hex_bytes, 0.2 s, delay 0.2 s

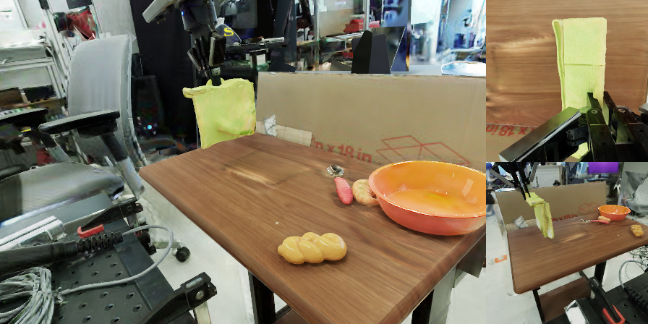R -74 86 701, 10 98 -15, -58 18 79, 9. Camera 258, -5 38 92, 99 12 0

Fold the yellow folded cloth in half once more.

8047038BA800800800FEC
